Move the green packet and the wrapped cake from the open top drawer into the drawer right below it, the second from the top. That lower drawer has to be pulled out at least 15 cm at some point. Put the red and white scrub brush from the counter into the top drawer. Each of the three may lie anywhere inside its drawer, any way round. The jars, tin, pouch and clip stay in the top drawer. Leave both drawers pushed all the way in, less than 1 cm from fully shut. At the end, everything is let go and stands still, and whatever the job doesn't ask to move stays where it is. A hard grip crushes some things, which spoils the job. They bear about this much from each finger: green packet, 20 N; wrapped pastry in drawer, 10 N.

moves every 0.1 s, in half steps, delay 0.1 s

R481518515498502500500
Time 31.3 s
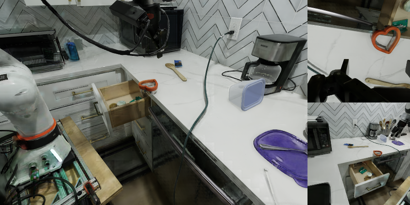C534 R502544397506596527437483576088e385473340

R462534529496502502500
R445550542494504502500
R449542537496506500500
R445542536496506500492
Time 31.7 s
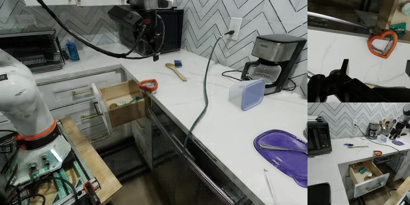C534 R498549402504597525437483576088e384473341

R442540534496508500492
R435546540494508500494
R448536532496506498500
R446540534494506498500
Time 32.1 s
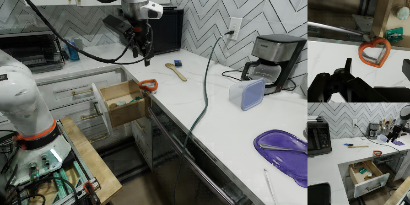C534 R490557408502598522439484578080e382473341

R444542534494506498500
R437548540494508498500
R448538532496506498500
R448540532496506498500
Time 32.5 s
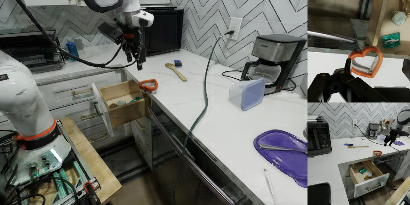C534 R482564414502598519441486579080e380474341

R446540534496508498500
R439546540494508498500
R448536534496506498500
R445538536496506498500
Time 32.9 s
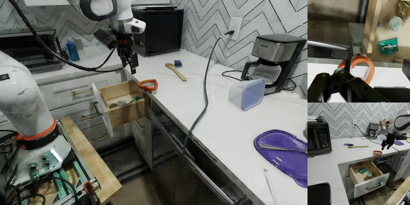C534 R474571420502599515442489581080e379474341

R445542538496508500500
R439548544496508500500
R449540539498508500500
R449544541498508502500
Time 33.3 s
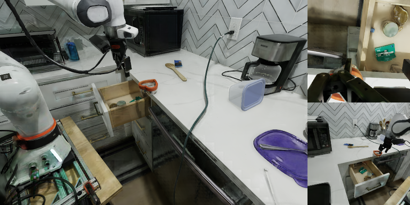C534 R466577425503599512444492582080e379473342

R447546544498508502500
R440552550496508502500
R451544543498508502500
R449546543496508502500
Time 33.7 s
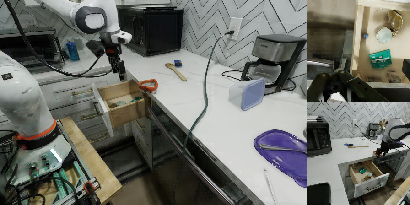C534 R458584431502600509445494584080e380473345

R447548544496508504500
R441554548496508504500
R451546543498506502500
R451550543498508502500
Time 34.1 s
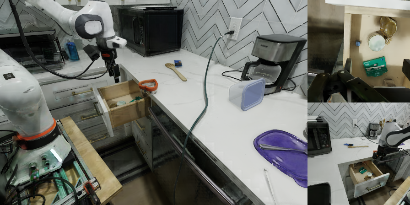C534 R450591437502600506447496585080e382472349

R449552543496508502500
R441558546496508504500
R449548541496506504500
R451554539498508504500
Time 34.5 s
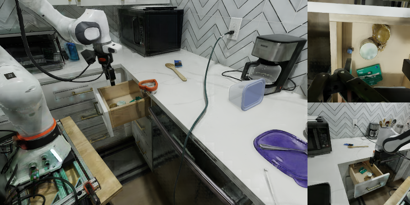C534 R442598442502600503449498586080e386471355

R451558539498508504500
R447566542496508504500
R455556537496506502500
R460564529498506502500
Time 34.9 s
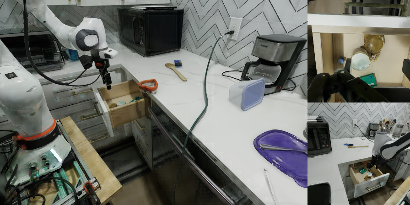C534 R435607447501600501451499587080e390471362

R466572522
R473572516
R470568502
R466560494
